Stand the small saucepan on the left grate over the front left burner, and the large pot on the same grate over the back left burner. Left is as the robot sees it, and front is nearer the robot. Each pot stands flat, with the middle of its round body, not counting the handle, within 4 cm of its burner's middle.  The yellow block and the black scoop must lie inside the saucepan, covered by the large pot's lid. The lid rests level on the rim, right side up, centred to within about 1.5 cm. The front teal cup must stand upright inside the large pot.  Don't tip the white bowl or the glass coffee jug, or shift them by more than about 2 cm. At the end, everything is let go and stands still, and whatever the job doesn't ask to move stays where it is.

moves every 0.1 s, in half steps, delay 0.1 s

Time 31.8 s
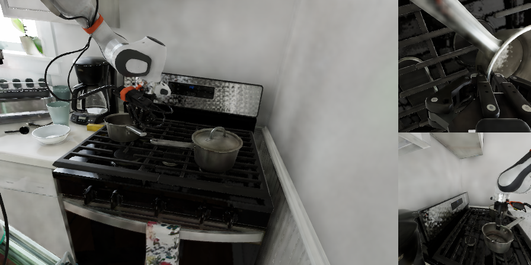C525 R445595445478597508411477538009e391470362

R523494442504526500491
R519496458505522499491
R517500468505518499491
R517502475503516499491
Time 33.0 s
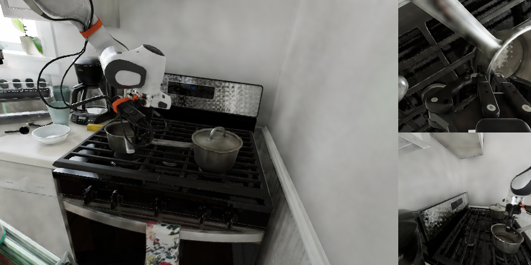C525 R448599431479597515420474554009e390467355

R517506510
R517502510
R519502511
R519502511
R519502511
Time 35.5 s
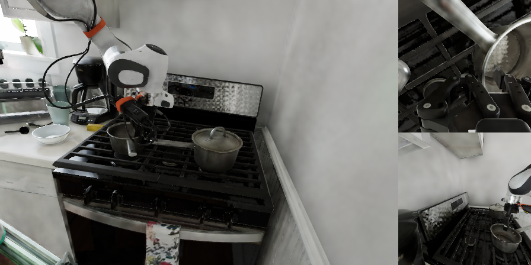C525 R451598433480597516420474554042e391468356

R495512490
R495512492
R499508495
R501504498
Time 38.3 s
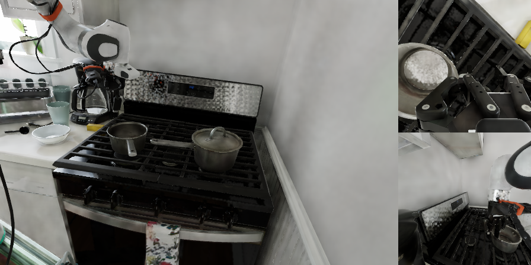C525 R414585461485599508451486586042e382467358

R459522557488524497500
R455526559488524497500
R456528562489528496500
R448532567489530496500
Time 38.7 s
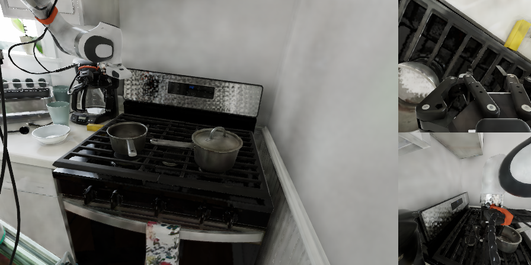C525 R405588468487599506461490591042e381468363

R458526559490524497500
R456530562490524497500
R455534564491528495500
R451536566491530495500
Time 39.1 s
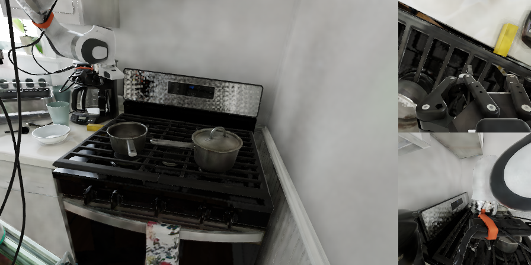C525 R397591475488599504471493595042e380471370

R458534559491524495500
R464534553493522496500
R474532547493522496500
R479530543493520496500
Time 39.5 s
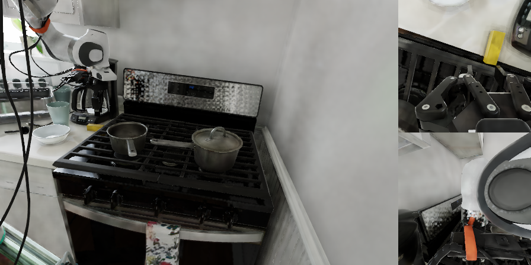C525 R389596481490599503481495598042e378474376

R482526538493518496500
R486522536495516497500
R489520531495514497500
R491518527495512497500
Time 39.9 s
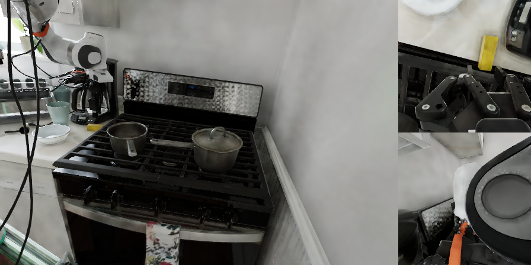C525 R385599485490600502487497599042e377476380

R492516525495512497500
R492516525495512497500
R492516525495510497500
R494514522495508497500
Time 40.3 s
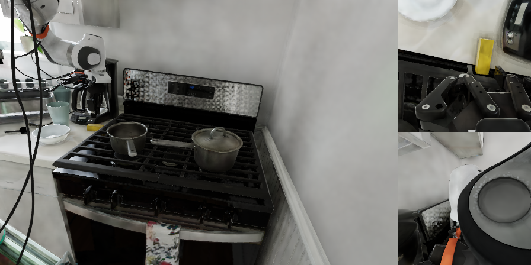C525 R383600487491600502491497600042e376478382

R499510518495508497500
R503508514497506498500
R504506512497506498500
R505506510497506498500
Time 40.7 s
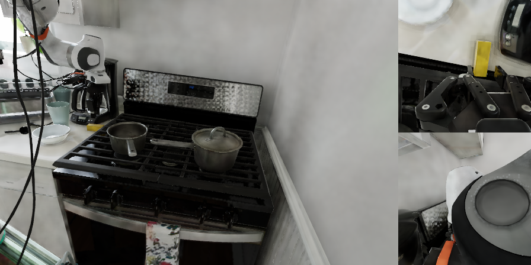C525 R382601488491600502492498600042e376478383

R505506510497506498500
R504506509
R504506505
R502502501
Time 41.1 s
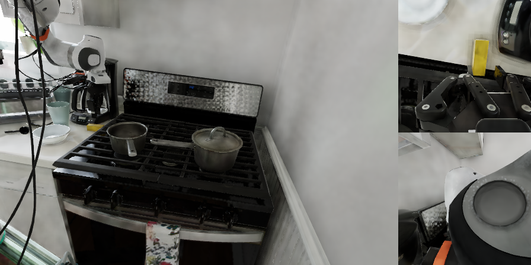C525 R383601489492600502494498600042e376479384

hold
R499498497
R500496496
R500498496
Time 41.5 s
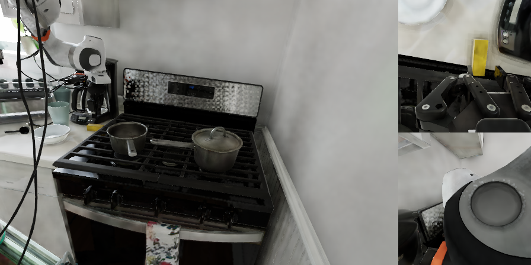C525 R383602490492600500495499600042e376480385

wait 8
R494526499
R490548501502502501500
R492552502
R493560508503504499500
R493560512504506500500
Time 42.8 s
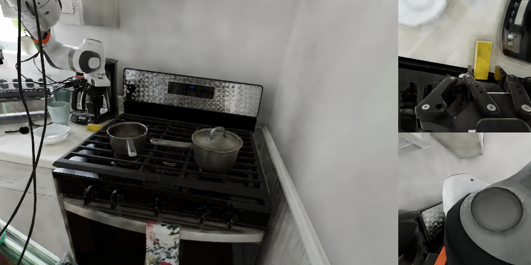C525 R382606489492600499494500600042e376481386

R493556515504506500500
R493546512504506500500
R493538512503504502500
R494532513
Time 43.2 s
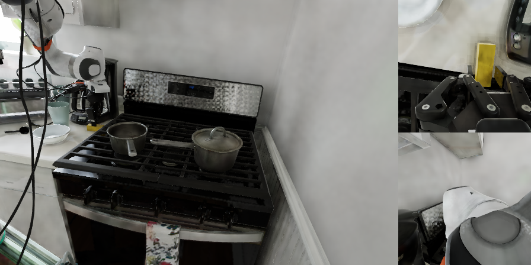C525 R381612489493600499495500600042e376483389

R494530513503504502500
R494530513505504503500
R493530515505504503500
R493530515505504503500
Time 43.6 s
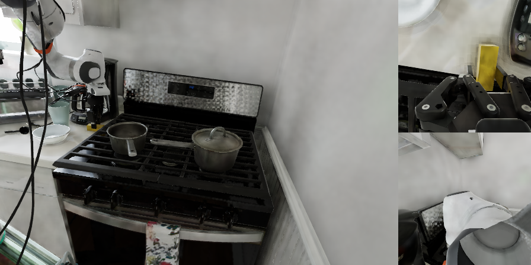C525 R381615489493600499495501600042e376485391

R494526513505504503500
R494520513505504503500
R494514513505504503500
R494512513505504503500
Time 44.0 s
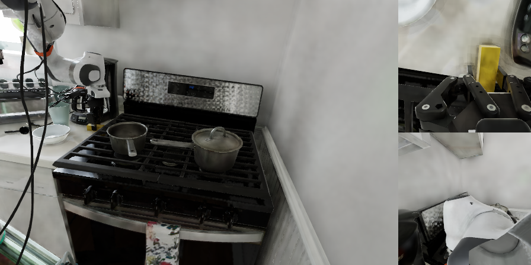C525 R381618489493600499495501600042e376486392

R494510513505504503500
R497510510
R497508505
R498504503
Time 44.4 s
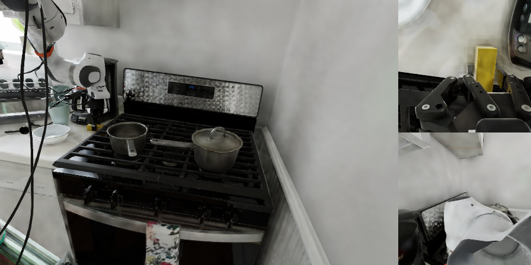C525 R381619490492600501497499600042e376486392

hold
hold
hold
hold
R500498500500498500460
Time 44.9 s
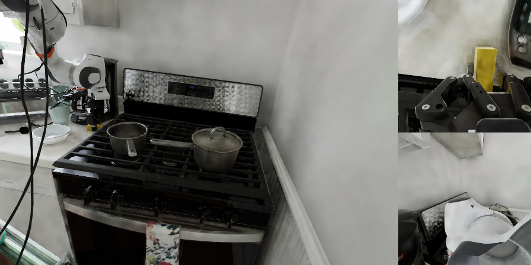C525 R381619491492600502498498600042e376487393

R500498500500498500460
R500498500500498500461
R500498500498500499471
R500498500498500499473
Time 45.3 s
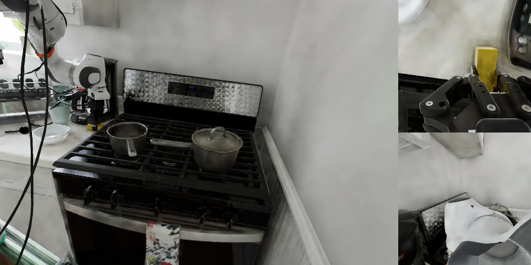C525 R380619491491600502497498600027e376487393

R500498500498500499473
R501498498498500499473
hold
R503498499
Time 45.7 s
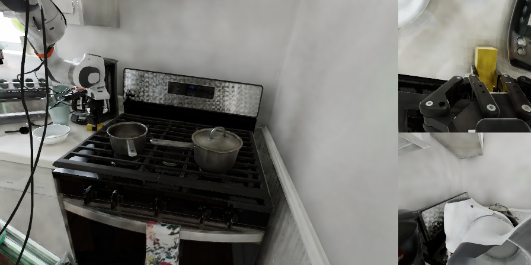C525 R380619491491600502497498600027e375487393

R504498498
hold
R497472493
R491446492
R487416487
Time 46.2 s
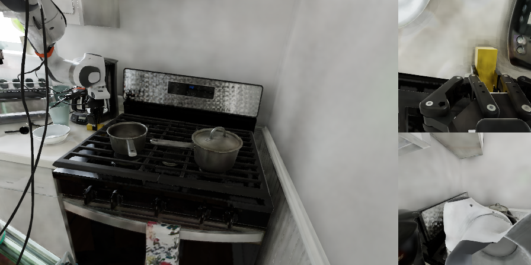C525 R380618491492600501497499600027e375486392

R484396483
R490416482
R494446482
R501478482
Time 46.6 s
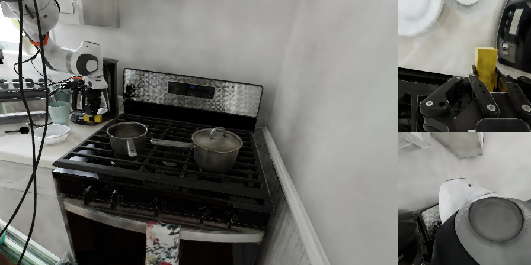C525 R378606491490600501496498600027e374482388

R504498481
R507506481
R506504483
R504502486
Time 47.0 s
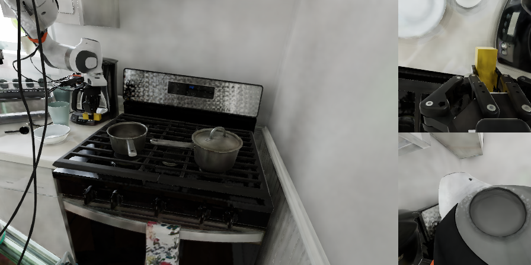C525 R378605490491600501496499600027e374481386

R502496492
R500494496
R500494500
R499496502
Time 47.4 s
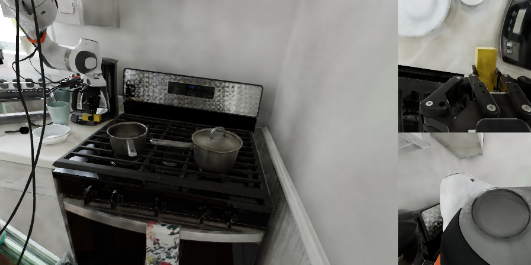C525 R378605488492600500497500600027e374480385

hold
hold
hold
hold
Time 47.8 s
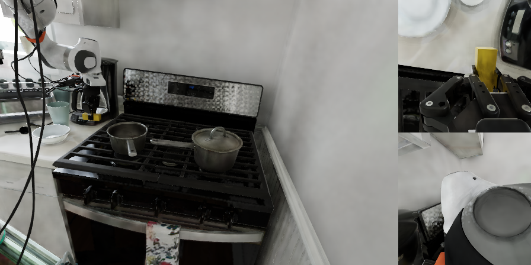C525 R378604488492600501497499600027e374479385

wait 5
R518488483499502502490
R536474463496504502490
R554460446496504502490
R567450431493504503490
R570448419492502505490
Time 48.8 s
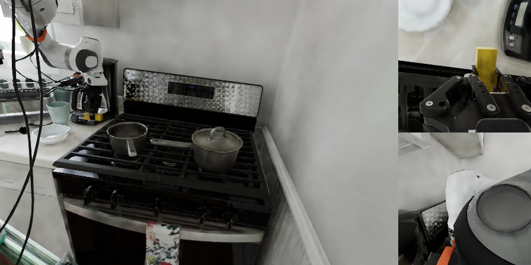C525 R382602486492600501499499600027e375478382

R571448414492500505490
R551462430493498503490
R550464429493498503490
R551466428493498503490
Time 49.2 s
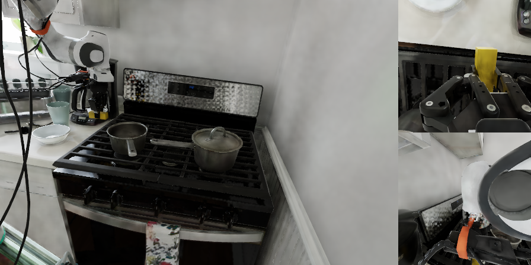C525 R392596477491600499502502600027e378473375

R558464423492498502490
R548468436493498503490
R551466435493498503490
R555466433492498502490
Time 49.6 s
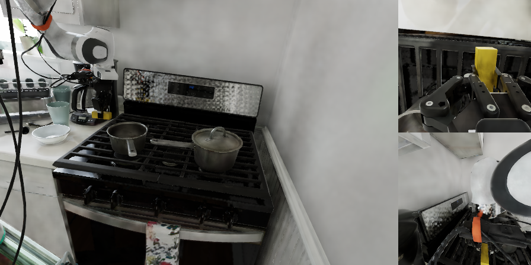C525 R400593469492600496504504600027e379471369

R563464426493498500490
R551470439495498501490
R553470436495498501490
R555470433493498500490
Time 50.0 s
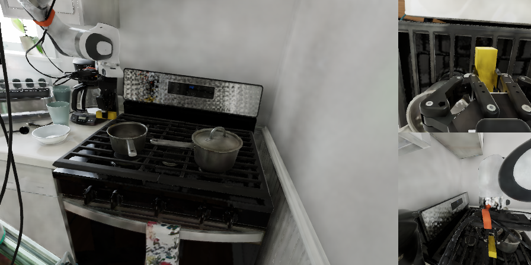C525 R408589461493600494506507600027e381468364

R563468426493498500490
R549474438495498501490
R553480436495498501490
R556488434495498501490
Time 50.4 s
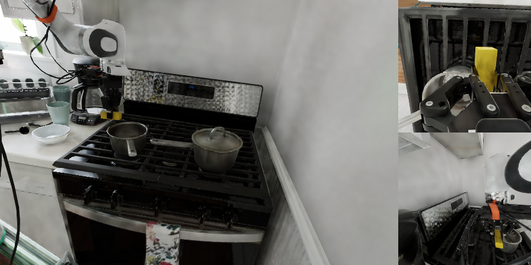C525 R416586454494599492507509599027e382467359

R566492425492500502490
R552494440493500503490
R551510442495500504490
R550524444495500504490
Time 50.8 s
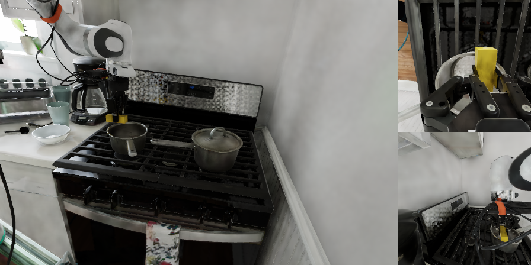C525 R425586446495599489510511599027e383466356

R557540441495502504490
R546532455
R536546471
R526554483499498502490
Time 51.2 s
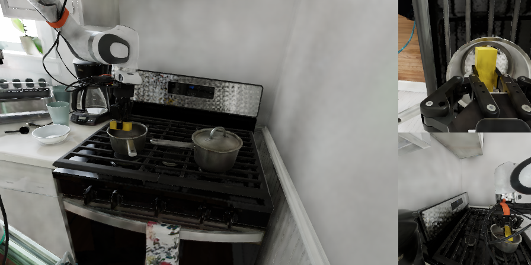C525 R431590438493599487513514598027e385466355

R522562490497498501490
R520560494
R519550495
R517542499
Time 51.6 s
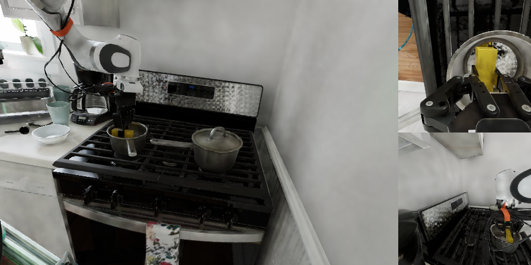C525 R433597436494599486513515598027e386467358

R514534499
R512528500
R509526501
R509526501
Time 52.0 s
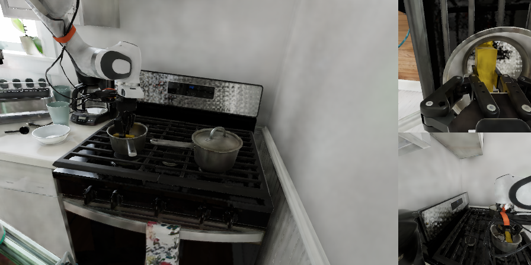C525 R434602435495599485513515598027e386468361

R508526502
R508524502
R508518502
R507514504501500505490
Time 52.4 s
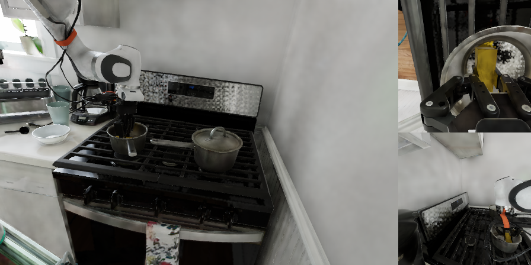C525 R434605435495599485513516598027e387469363

R507510504501500505490
R507508504501500505490
R506506506503500507490
R506506506503500507490
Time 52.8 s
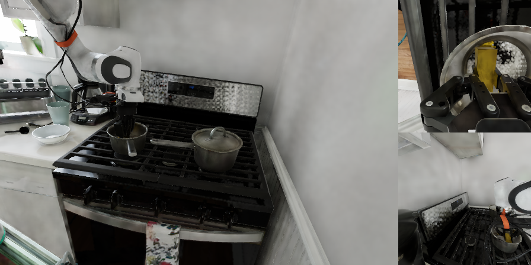C525 R434605435495599485513516598027e387469364

R507504504
R507504504
R506502506
R503500507
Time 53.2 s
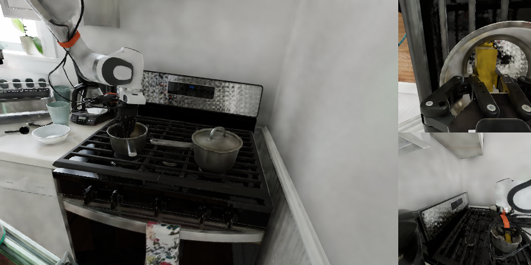C525 R435606435492599486513515598027e388470364

R501498505
hold
hold
R496498500
